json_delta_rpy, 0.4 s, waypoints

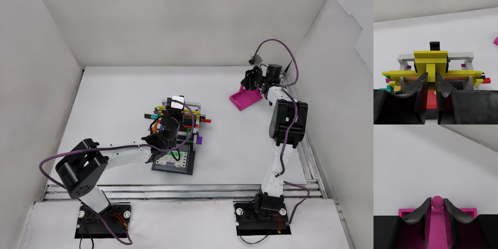R 609 -313 95, 78 48 -41, 52 -85 0, 16. L 372 20 190, 98 -15 -11, -16 -99 -4, 12. Camera -170 -14 946, 53 -1 -85, -1 -100 0

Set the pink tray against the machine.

{"right": {"position": {"x": 0.1, "y": 0.0, "z": 0.1}, "rotation": {"roll": 0.1, "pitch": 0.0, "yaw": -0.1}, "grip": 0.00}, "left": {"position": {"x": -1.0, "y": -1.9, "z": -4.4}, "rotation": {"roll": -2.8, "pitch": -2.0, "yaw": 0.3}, "grip": 0.00}}
